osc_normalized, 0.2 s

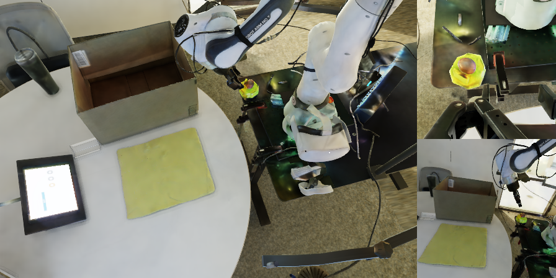R 260 -93 267, -58 1 -82, 4 100 -2, 60. Camera 508 537 1062, -9 -45 -89, -98 20 0

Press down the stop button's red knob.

[-0.142, -0.201, -0.092, 0.007, 0.040, 0.099, -0.26]
